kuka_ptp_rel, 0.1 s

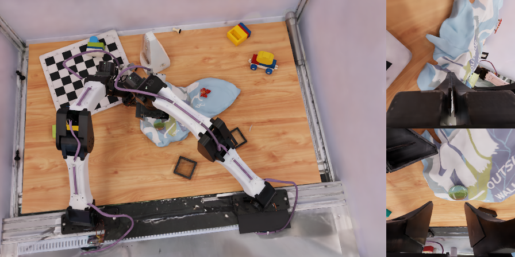R joints 45 143 143 -82 5 55, 333 47 101, 16 3 -99, -17 -98 -6, 59. L joints -12 137 100 -37 53 -21, 420 70 42, -1 -82 -57, 2 -57 82, 0. Camera -99 -48 1274, 30 -3 -95, -11 -99 0

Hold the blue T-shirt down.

R: PTP_REL {A1 0.01, A2 -0.10, A3 -0.30, A4 0.18, A5 0.00, A6 0.01}
R: GRIP(59.0)
